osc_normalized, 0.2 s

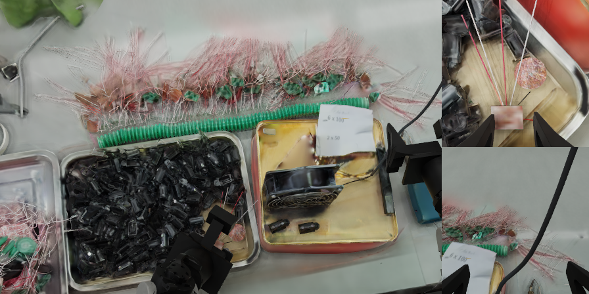R 441 -265 171, 92 -3 -38, -3 -100 1, 89. L 324 95 25, 37 -39 -85, -67 -74 5, 35. Camera 169 112 1022, 33 -6 -94, -17 -98 0

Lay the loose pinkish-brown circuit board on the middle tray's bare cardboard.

[0.000, 0.000, 0.000, 0.000, 0.000, 0.000, -0.98, -0.002, 0.004, 0.048, 0.002, 0.002, 0.001, 0.23]
